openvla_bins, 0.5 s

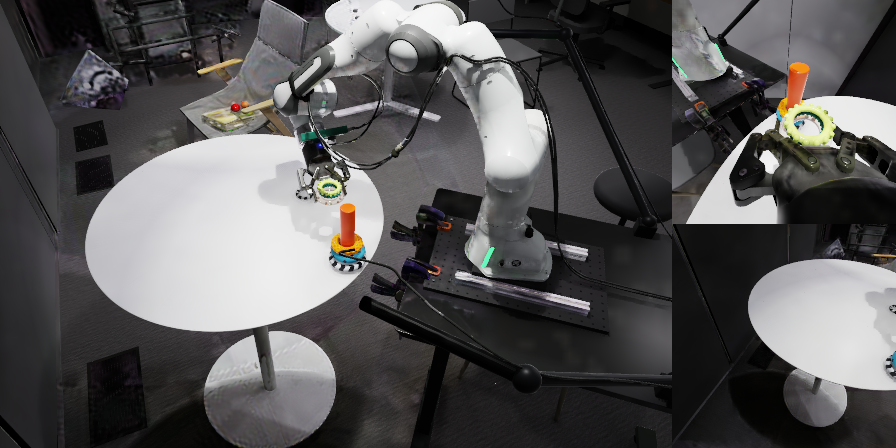R -15 -71 1424, 30 93 -21, -93 23 -28, 84. Camera 1045, 0 -74 -67

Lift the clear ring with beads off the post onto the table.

120 145 169 128 128 129 186
